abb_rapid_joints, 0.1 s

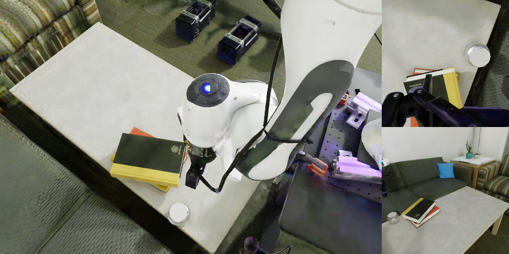R joints 28 29 3 -137 0 168 26, 411 260 297, -2 3 -100, -6 100 3, 89. Camera 323 501 1007, 21 -42 -88, -90 -44 0
MoveAbsJ [28.1,29.2,2.9,-136.9,-0.2,167.5,26.0], vmax, fine, tool0;
g_MoveTo 88.8;

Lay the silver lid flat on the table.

MoveAbsJ [36.2,47.0,-0.9,-120.1,-0.4,168.4,33.0], vmax, fine, tool0;
